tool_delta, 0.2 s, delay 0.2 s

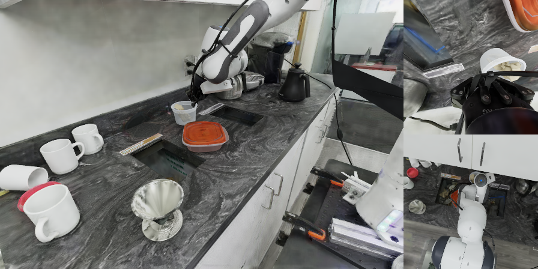R -47 324 847, -32 90 30, -82 -10 -57, 5. Camera 402, -2 50 87, 100 4 0

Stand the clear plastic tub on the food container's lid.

R555520388492500485495
